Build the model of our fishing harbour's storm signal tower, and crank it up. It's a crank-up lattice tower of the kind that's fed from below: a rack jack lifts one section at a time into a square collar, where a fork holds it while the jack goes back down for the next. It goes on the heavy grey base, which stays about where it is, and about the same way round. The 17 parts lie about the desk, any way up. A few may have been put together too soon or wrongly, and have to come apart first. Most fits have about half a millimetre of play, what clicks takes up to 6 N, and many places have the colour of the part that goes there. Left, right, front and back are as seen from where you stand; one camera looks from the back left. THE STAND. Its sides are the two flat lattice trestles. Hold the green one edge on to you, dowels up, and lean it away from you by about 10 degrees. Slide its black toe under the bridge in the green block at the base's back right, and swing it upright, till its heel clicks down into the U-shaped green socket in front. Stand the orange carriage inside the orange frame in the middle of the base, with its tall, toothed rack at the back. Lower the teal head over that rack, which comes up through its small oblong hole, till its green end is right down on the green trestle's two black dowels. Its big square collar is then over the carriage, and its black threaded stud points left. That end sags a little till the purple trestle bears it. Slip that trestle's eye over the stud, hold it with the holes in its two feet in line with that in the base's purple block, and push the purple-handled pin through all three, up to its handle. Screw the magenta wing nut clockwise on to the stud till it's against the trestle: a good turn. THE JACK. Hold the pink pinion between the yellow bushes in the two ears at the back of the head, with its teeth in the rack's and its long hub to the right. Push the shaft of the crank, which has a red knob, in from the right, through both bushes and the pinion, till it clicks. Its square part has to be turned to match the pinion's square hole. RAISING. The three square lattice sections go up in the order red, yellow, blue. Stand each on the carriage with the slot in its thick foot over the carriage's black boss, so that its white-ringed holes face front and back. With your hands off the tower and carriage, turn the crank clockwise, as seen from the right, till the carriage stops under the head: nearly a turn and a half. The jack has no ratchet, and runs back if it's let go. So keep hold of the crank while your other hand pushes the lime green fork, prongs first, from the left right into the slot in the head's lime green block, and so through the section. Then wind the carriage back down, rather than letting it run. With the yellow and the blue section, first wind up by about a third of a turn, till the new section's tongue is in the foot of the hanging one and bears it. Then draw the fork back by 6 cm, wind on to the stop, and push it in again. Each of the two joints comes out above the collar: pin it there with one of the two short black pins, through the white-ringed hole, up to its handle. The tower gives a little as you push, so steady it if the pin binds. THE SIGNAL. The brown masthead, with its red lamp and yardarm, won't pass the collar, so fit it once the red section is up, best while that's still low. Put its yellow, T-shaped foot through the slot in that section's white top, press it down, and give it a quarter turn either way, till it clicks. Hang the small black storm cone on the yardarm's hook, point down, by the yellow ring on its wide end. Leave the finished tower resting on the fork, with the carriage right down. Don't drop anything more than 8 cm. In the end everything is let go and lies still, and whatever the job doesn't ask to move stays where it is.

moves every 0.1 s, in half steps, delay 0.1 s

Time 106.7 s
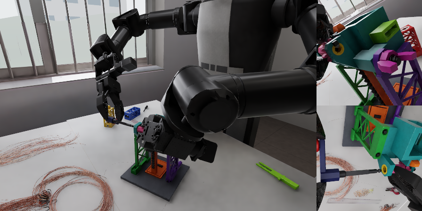C522 R462578394520570431457443430067e471496513 L489573376466541585469580449018e582519336

hold
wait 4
R504500499
R507500496500500503490
R513500497
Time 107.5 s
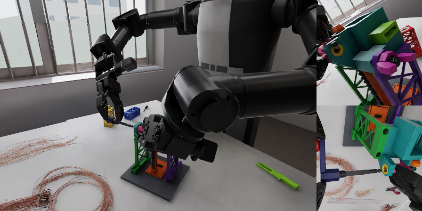C522 R462578394520570431458443430067e471496513 L489573376466541585469580449018e582519336

R511498498
R507498496
R507498496
R512498495
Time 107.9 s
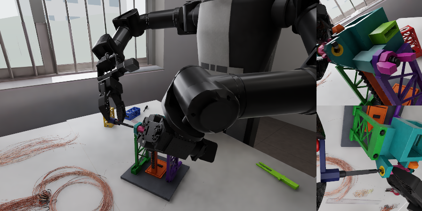C522 R464579394519570431458443430067e471496513 L489573376466541585469580449018e582519336

R510498494
R510498494
R510496494
R512496495
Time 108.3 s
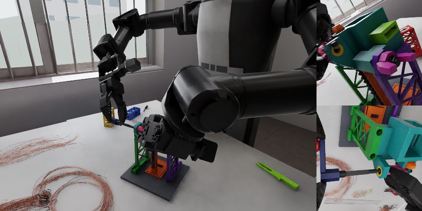C522 R465579393519570431458443430067e471496513 L489573376466541585469580449018e582519336

R510496494
R510498494
R510498494
R510498494
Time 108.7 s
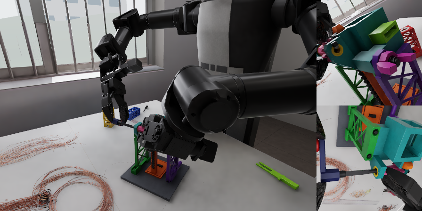C522 R467579392519570431458443430067e471496512 L489573376466541585469580449018e582519336

R510498494
R513496494 L500500500500500500514
R513496494 L500498500500500500506
R512496492
